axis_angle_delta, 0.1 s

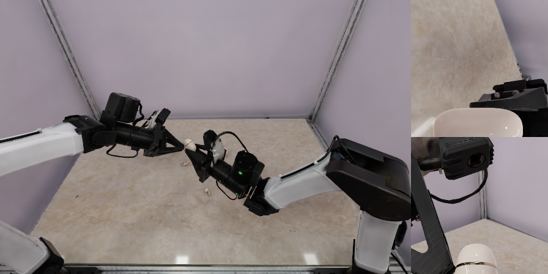R 287 37 231, 63 77 13, 78 -63 -5, 23. L 283 75 248, 18 -85 -49, -35 -52 78, 7. Camera -153 -16 674, 75 2 -67, 1 -100 -2

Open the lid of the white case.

right position: 0.0 0.1 0.0; rotation: -0.35 0.24 0.90 0.4; gripper: 0.0
left position: 1.1 -1.2 0.0; rotation: -0.69 -0.61 0.38 0.3; gripper: 0.6
